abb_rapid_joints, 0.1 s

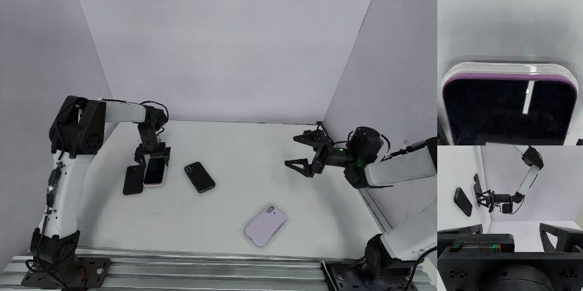R joints 3 86 27 58 -78 90, 280 -219 225, 16 99 0, 2 0 100, 99. L joints -17 131 100 -61 2 -24, 408 270 28, -3 -1 -100, 11 -99 1, 88. Camera -198 11 652, 76 0 -65, 1 -100 2
T_ROB_R: MoveAbsJ [3.2,85.7,27.1,57.7,-77.7,89.7], vmax, fine, tool0;
T_ROB_R: g_MoveTo 98.6;
T_ROB_L: MoveAbsJ [-17.4,130.8,100.0,-60.7,1.6,-23.8], vmax, fine, tool0;
T_ROB_L: g_MoveTo 88.3;

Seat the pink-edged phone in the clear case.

T_ROB_L: MoveAbsJ [-17.4,130.9,100.7,-61.3,1.6,-23.8], vmax, fine, tool0;
T_ROB_L: g_MoveTo 90.2;
